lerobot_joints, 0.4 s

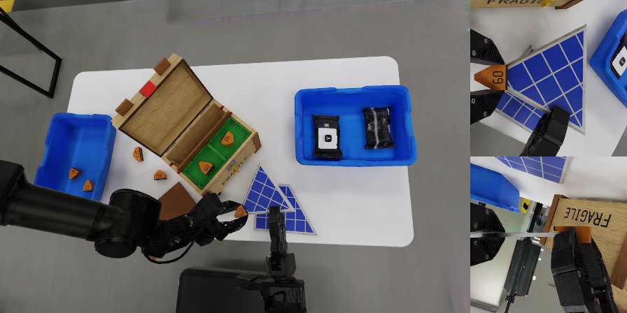R joints 31 -21 26 -101 94 32 -30, 329 -178 115, 99 13 5, -9 31 94, 5. L joints 88 155 51 -117 103 5 34, 319 -78 89, 28 -52 -80, -80 -59 11, 32. Camera 296 -199 855, 23 18 -96, 6 -98 -17
{"right_j1.pos": 31.3, "right_j2.pos": -20.9, "right_j3.pos": 25.5, "right_j4.pos": -100.8, "right_j5.pos": 93.7, "right_j6.pos": 31.6, "right_j7.pos": -29.7, "right_grip.pos": 5, "left_j1.pos": 88.2, "left_j2.pos": 154.8, "left_j3.pos": 50.5, "left_j4.pos": -117.1, "left_j5.pos": 103.5, "left_j6.pos": 5.1, "left_j7.pos": 33.8, "left_grip.pos": 31}

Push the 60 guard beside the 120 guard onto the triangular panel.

{"right_j1.pos": 31.4, "right_j2.pos": -21.1, "right_j3.pos": 25.5, "right_j4.pos": -100.9, "right_j5.pos": 93.8, "right_j6.pos": 31.3, "right_j7.pos": -29.5, "right_grip.pos": 0, "left_j1.pos": 88.0, "left_j2.pos": 154.9, "left_j3.pos": 50.7, "left_j4.pos": -117.1, "left_j5.pos": 103.8, "left_j6.pos": 5.2, "left_j7.pos": 33.7, "left_grip.pos": 45}
